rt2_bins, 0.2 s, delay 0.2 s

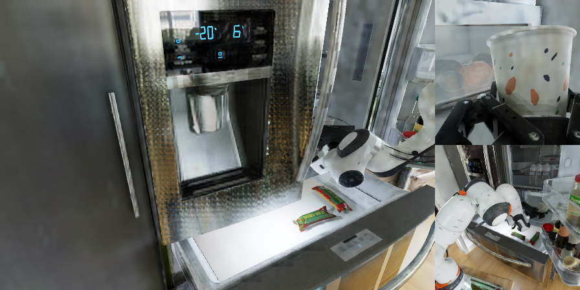R 693 -429 64, 65 -76 -1, -76 -65 0, 75. Camera 270 553 500, 66 -62 -43, -69 -72 -3

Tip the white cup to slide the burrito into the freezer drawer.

0 126 130 125 129 127 127 38
